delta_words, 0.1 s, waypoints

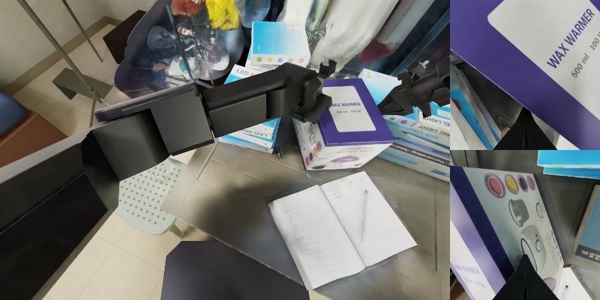R 392 418 349, -45 87 17, 80 48 -35, 0. L 215 419 331, 50 85 16, 64 -24 -73, 0. Base. Camera 555, -1 87 49, 100 2 0

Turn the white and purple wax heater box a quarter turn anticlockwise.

R left 32 up 14 tipaway 1 ccw 3 tipleft 3 L right 17 up 27 near 8 tipaway 1 cw 2 tipright 2 B500500500
